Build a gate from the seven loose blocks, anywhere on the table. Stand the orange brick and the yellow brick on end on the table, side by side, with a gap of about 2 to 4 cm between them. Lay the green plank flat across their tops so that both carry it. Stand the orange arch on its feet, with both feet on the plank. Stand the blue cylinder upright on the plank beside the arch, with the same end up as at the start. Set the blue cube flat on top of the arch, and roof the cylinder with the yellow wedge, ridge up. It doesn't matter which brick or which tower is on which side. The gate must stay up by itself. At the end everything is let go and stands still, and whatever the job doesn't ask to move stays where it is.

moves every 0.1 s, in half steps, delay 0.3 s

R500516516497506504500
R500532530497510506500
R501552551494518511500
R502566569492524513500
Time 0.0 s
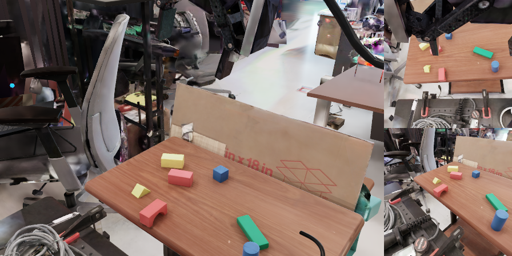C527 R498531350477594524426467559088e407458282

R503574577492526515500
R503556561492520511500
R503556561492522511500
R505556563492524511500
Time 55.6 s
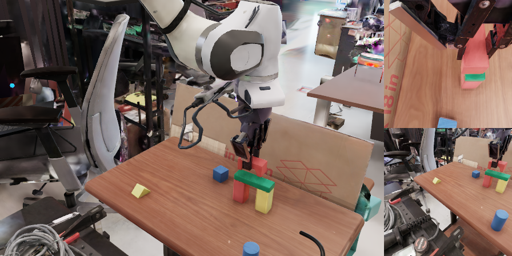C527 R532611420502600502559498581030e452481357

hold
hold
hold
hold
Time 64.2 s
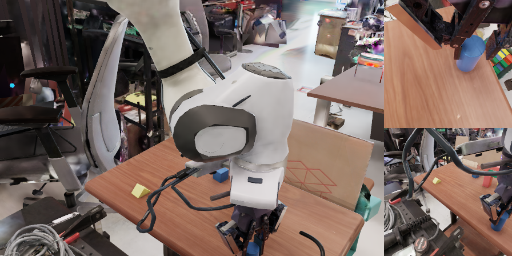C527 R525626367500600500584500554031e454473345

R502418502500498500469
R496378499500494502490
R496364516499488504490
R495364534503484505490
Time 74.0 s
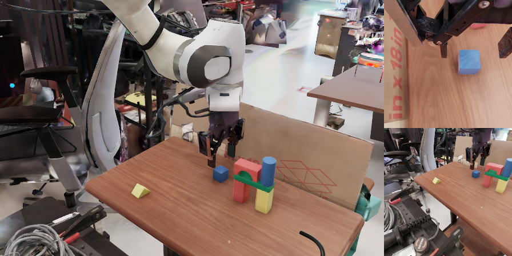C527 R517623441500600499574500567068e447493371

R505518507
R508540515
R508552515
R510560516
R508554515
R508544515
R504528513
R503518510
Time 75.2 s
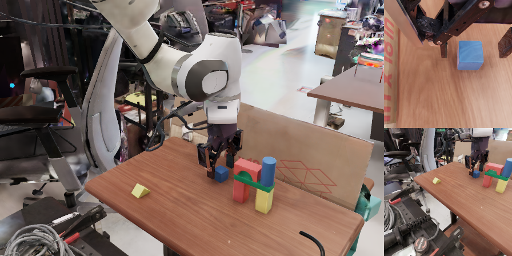C527 R517631440502600498573500568068e448497373

R499512508503502505460
R499512508503502505460
R499512508503502505460
R501512508504502503460
R503510507504500503460
R505506507502500500462
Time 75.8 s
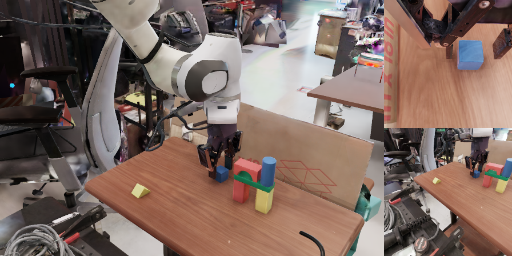C527 R517631440501600498574500567047e448497373

R505480507502498500470
R503458505500498500470
R501410504500494500470
R500368500500492500490
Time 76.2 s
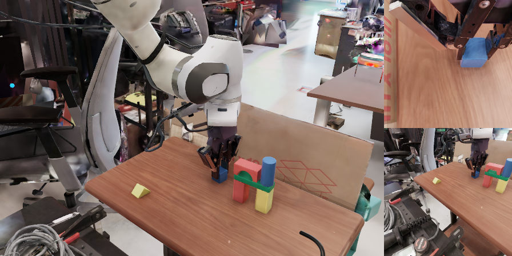C527 R517632441500600499575500566030e448497373

R495332491498488502490
R490360482496488501490
R485358476494486501490
R490374454492484501490
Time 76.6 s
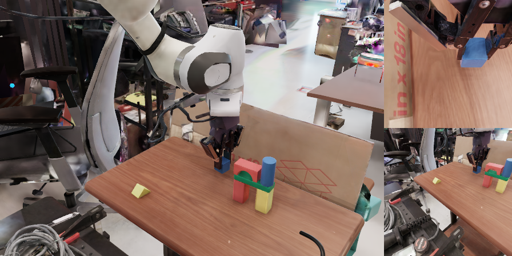C527 R519621444501600503573497568030e448493370

R499380437492482499490
R512406415492482499490
R523432398494484499490
R524456390494486501490
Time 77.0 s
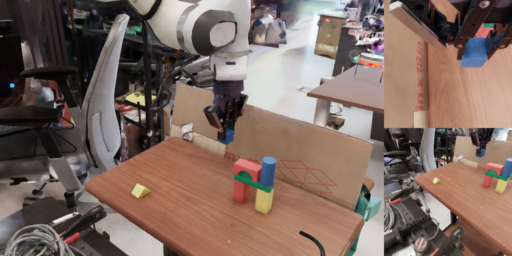C527 R521602445501600504569496573030e446484364

R529476385494486501490
R530488391494486501490
R527492401494488499490
R517492422496490499490
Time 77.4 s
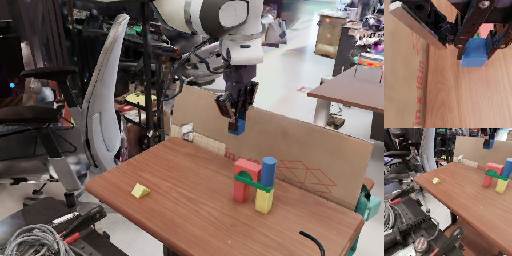C527 R527595434502600503564496577030e446478359

R506504446496492497490
R495512463498494498490
R490518474
R489520478
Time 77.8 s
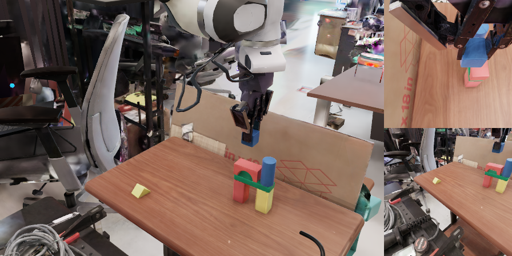C527 R533596423501600502561498579030e448477356

R490518482
R494518487
R496518489
R496520489
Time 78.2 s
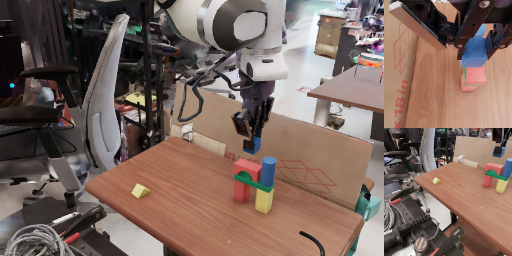C527 R532599421501600502560498580030e448477355

R495520491
R495514491
R495508491
R495502493
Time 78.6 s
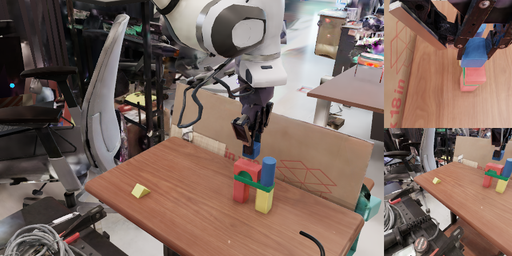C527 R532602420502600501560498580030e448477356

R495498493
R495496493
R495496493
R495496493
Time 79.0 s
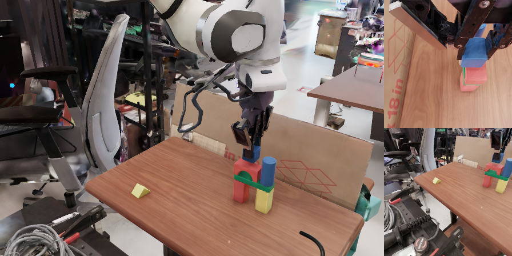C527 R532603420502600501560498580030e449478357

R495496493
R495494495
R494494497
R496492497
R496494499
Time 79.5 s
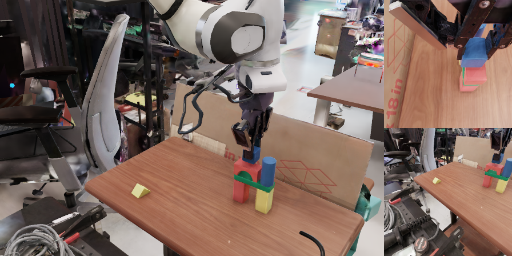C527 R532604420502600501559498581030e449478356

R498496500
hold
hold
hold
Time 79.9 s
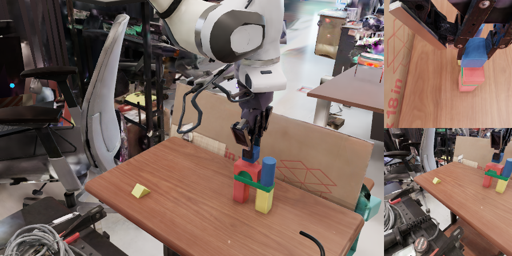C527 R532603419502600502559497581030e449477356

hold
R498506498498498502490
R497512495
R495518495
R495522493495500503490
R498518498
R502514500
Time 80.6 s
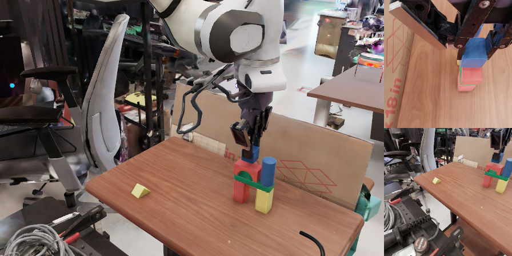C527 R531603419501600501559498581030e448477356

R504512501
R504510503
R504510503
R504510503
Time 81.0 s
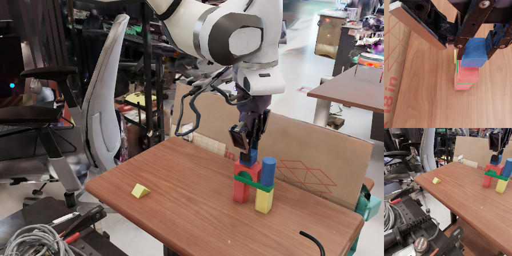C527 R530604418501600501559499581030e448477356

R504506503
R505502505
R505500505
R503498505
hold
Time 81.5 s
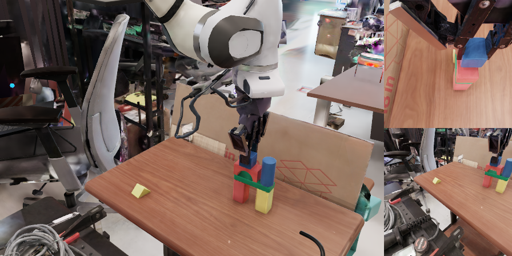C527 R531606418501600500559500581030e449478356

hold
hold
hold
hold
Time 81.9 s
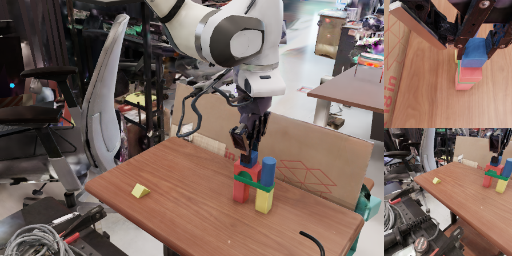C527 R531606419500600500558500581030e449479357

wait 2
R498500500500500500539
R498500500500500500539
R498500500500500500539
R498500500500500500531
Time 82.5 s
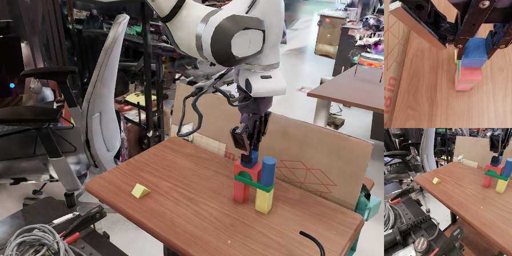C527 R531606418500600500559500581030e449479357

R498480498500500500522
R498458498500500500513
R490436501500494500505
R480416499500488498500
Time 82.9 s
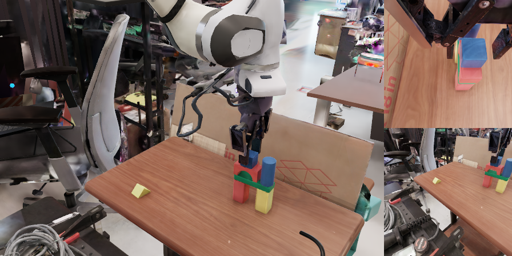C527 R531606418500600500559500581063e449478357

R458436496498474498500
R436466495498460498500
R416500492498450498500
R404522490498446500500
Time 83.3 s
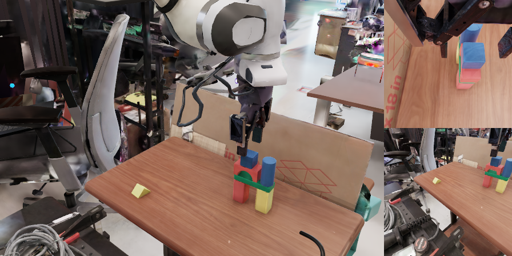C527 R530598421500600501556500583068e448476355

R406530492501444496500
R410528495501442494500
R414526496503442494500
R414522496503440494500
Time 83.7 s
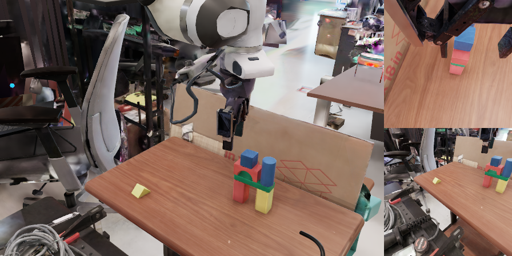C527 R518600422498600499535502594068e444473353

R414520496503440494500
R416520494503440494500
R416522496505442495500
R416522496505442495500
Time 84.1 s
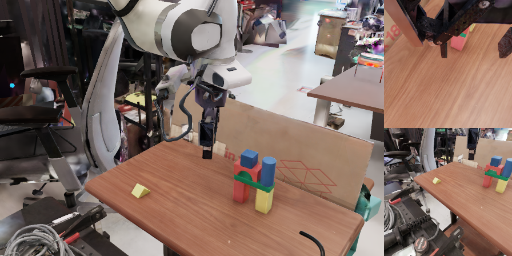C527 R505605423498600498509502600068e441471352

R416522496505442495500
R416522496505440495500
R418520496505440495500
R418520496505440495500
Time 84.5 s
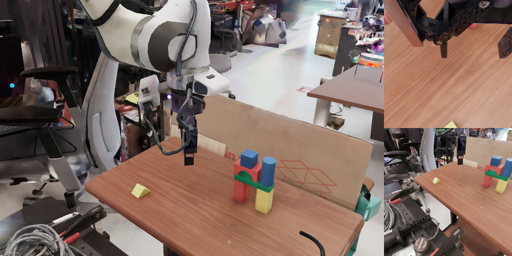C527 R493611424498600498482501598068e439470352

R420520496505440495500
R422520497505442495500
R444512494505456495500
R454510495505462495500
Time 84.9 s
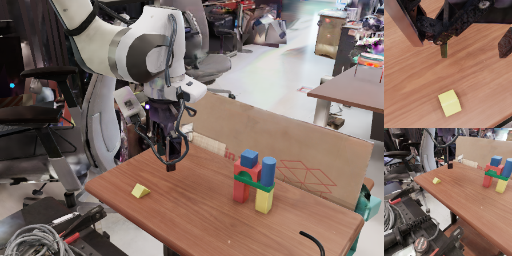C527 R480616426498600498456500590068e437470353

R462510495505466495500
R466510495505468495500
R468512495503470494500
R479508495503478494500
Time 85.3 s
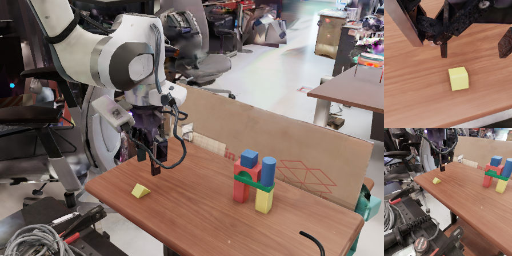C527 R471619426497600498441500580068e436470353

R488512496503484494500
R496516497505488495500
R501520496505490495500
R503524496505490495500
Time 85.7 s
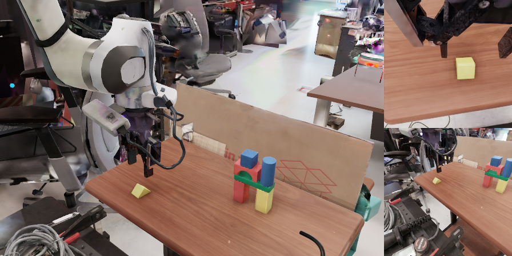C527 R467620426497600498434500575068e435471354

R503524496505490495500
R500522498505492495500
R502516498505492495500
R502510498505492495500
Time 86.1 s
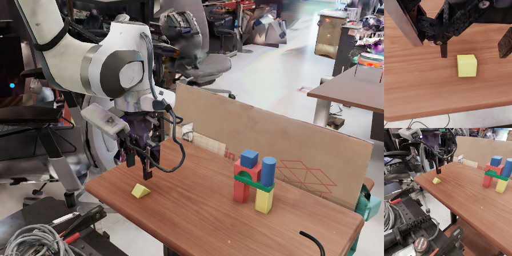C527 R467622426498600498432500574068e435471355

R502506498503492496500
R502502498503494496500
R502502498503494496500
R502502498503494496500
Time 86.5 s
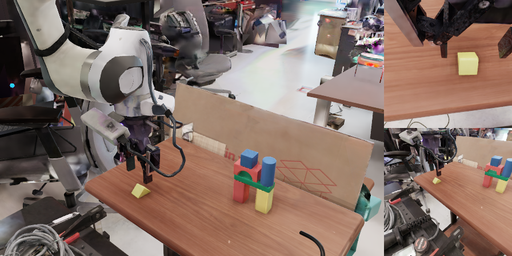C527 R467624426498600498432500573068e436472356

R505524509505494497500
R506546515503496496500
R506556513
R504558513
R504546511
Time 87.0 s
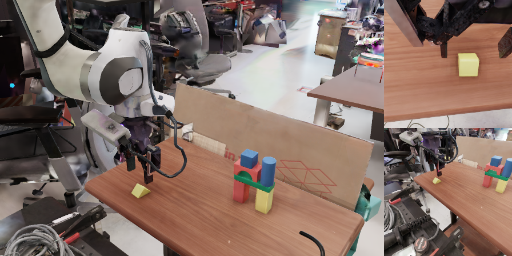C527 R467626426499600500431500572068e436474358

R503532508
R501516504
R500506502
R500500502
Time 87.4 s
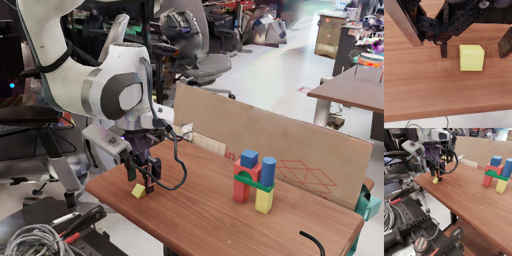C527 R467633426500600499430501572068e437477362

R498498500
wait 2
R498498498502500500460
R498500498502500500460
R498500498502500500460
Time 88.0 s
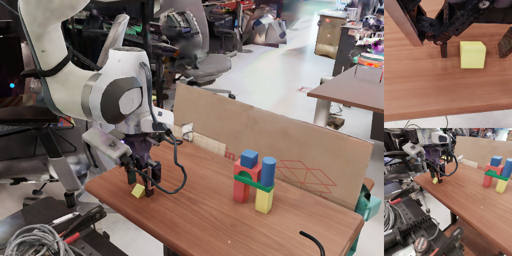C527 R467634426500600499430501571068e437478362

R498498498502500500460
R500498498500500500460
R500498500500500502462
R500472500500500502470
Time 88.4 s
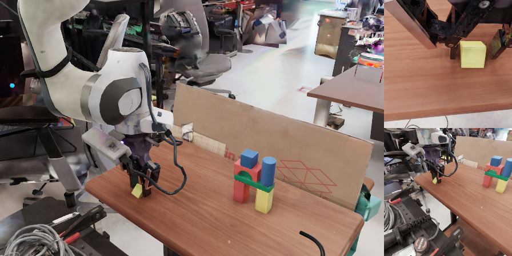C527 R467634426501600500430500571038e437478362

R500448500500500502471
R500404500500510502471
R497368493498520502490
R500350488498538502490
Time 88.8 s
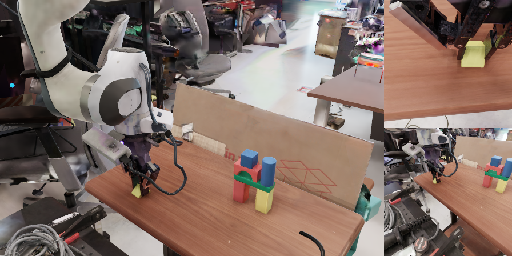C527 R467633427501600501430500571029e437477361

R501344482496550501490
R520366473496556501490
R541390468496560501490
R566426463496556499490
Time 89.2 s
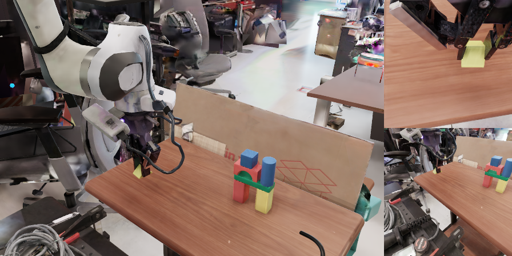C527 R469616429500600503439498579029e434470353

R582452461494552499490
R580470467494546499490
R581474471494544501490
R586472478494544501490
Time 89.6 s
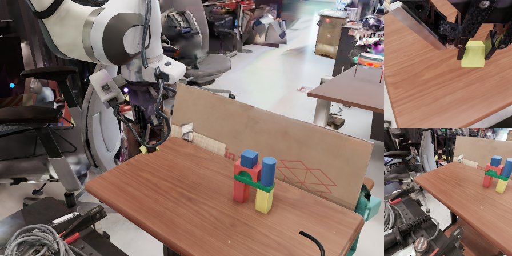C527 R477602426501600504462497593029e432464344

R583472484496542501490
R587472486496544501490
R589474487495546503490
R585476488495544503490
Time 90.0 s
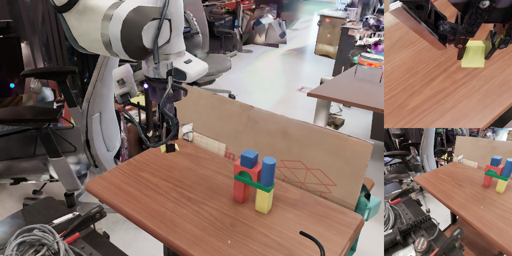C527 R489600421502600503481497598029e434463342

R591478489495544503490
R593480489494544501490
R588484491494542501490
R590484491493544503490
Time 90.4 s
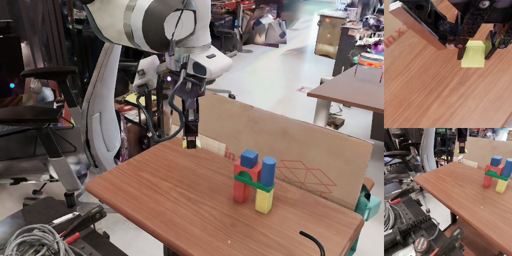C527 R501595418502600504501496600029e437463341

R594482491493546503490
R590484491493544503490
R594482491495544503490
R596482492495544503490
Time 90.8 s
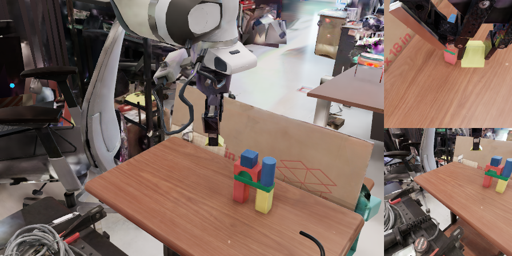C527 R514592416502600504521496598029e440465342

R590482493495542503490
R592486491493542503490
R588492493493542503490
R582496494494538501490
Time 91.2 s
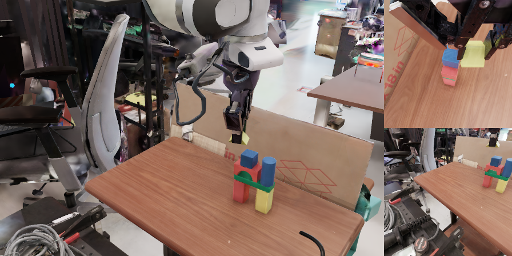C527 R527589413502600504539495592029e444467345

R559500500494528501490
R536516503493518503490
R519526507493512503490
R511532508493510503490
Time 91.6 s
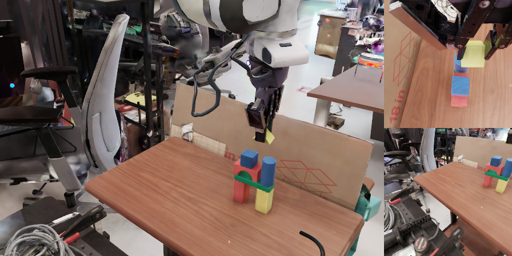C527 R538588411503600504554495584029e447470347

R511532506493510503490
R513528506496508501490
R513524508496508499490
R515520508498506500490
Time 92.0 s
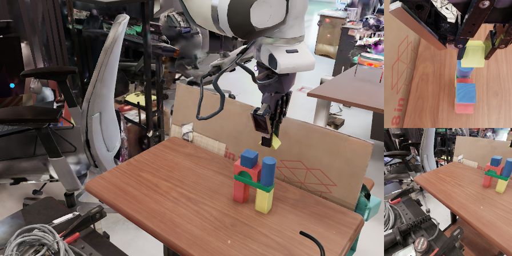C527 R539592411502600503557497582029e449473349

R515520510498506498490
R517520511498506498490
R515516510
R515510510
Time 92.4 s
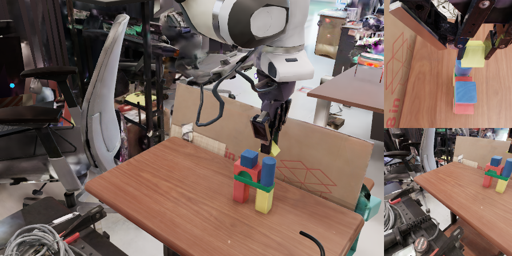C527 R540595411501600502558498582029e450474351

R512504512
R512502512
R512500512
R512502512
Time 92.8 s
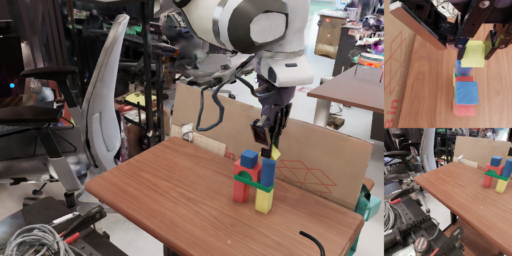C527 R540597410501600502558498582029e450475352

R511502510
R507504507
R503504505
R500502500
